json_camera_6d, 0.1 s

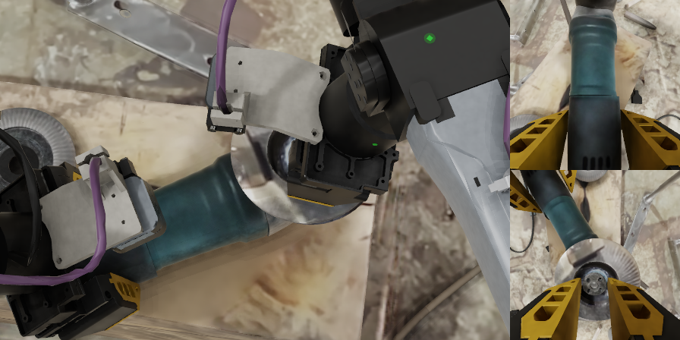R 38 -14 891, -34 25 91, 14 -94 31, 29. L -110 60 933, 57 2 82, 38 88 -29, 61. Camera 1091, -1 -29 -96
{"right": {"position": [0.038, -0.014, 0.891], "rotation": [-0.930, -0.228, -0.289, 0.135, -0.942, 0.307], "gripper": 0.029}, "left": {"position": [-0.110, 0.060, 0.933], "rotation": [0.726, -0.478, -0.495, 0.380, 0.878, -0.292], "gripper": 0.061}}

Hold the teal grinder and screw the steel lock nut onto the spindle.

{"right": {"position": [0.039, -0.014, 0.894], "rotation": [-0.879, -0.428, -0.212, 0.363, -0.887, 0.286], "gripper": 0.000}, "left": {"position": [-0.110, 0.060, 0.933], "rotation": [0.726, -0.478, -0.495, 0.380, 0.878, -0.291], "gripper": 0.020}}
